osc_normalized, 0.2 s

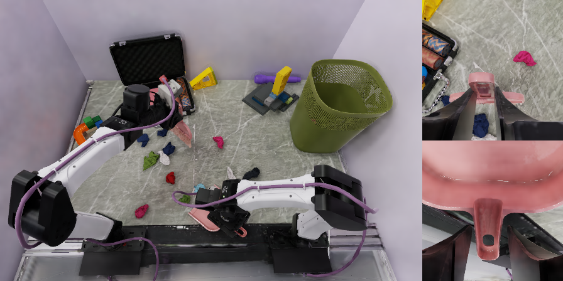R 27 -98 39, -5 -5 -100, 74 -67 0, 45. L 370 96 216, 64 -64 -43, -71 -70 0, 22. Camera -124 7 858, 52 -3 -86, -2 -100 2

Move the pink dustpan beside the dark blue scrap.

[-0.007, -0.020, 0.010, 0.172, -0.149, 0.012, -0.04, 0.000, 0.000, 0.000, 0.000, 0.000, 0.000, 1.00]
